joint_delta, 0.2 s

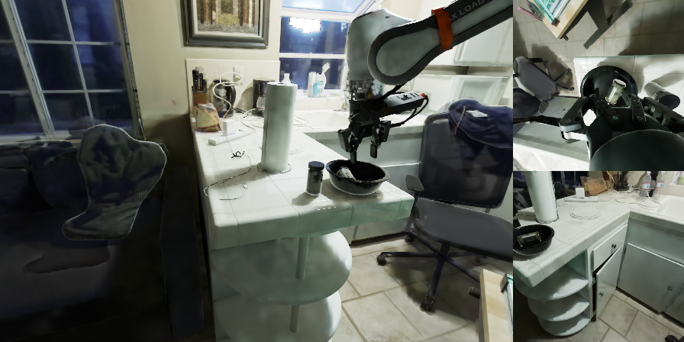R joints -4 -6 -4 -127 -14 116 36, 476 -118 424, -9 -19 -98, 60 77 -20, 57. Camera 299 581 657, 57 -72 -40, -78 -63 2

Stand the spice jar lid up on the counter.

R477555465557629492455499
